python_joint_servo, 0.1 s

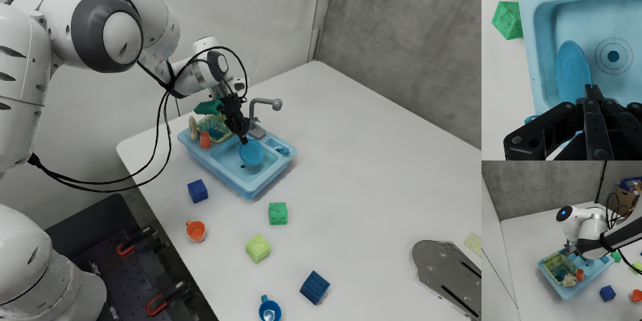R joints 30 47 -5 -91 -30 123 43, 624 181 154, 6 -51 -86, -6 86 -51, 2. Camera 191 -363 828, 41 53 -75, 79 -61 0
arm.servo_j([0.517, 0.829, -0.091, -1.584, -0.529, 2.142, 0.746])
arm.gripper.move(0.002)

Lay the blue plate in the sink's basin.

arm.servo_j([0.509, 0.842, -0.090, -1.603, -0.549, 2.182, 0.709])
arm.gripper.move(0.000)
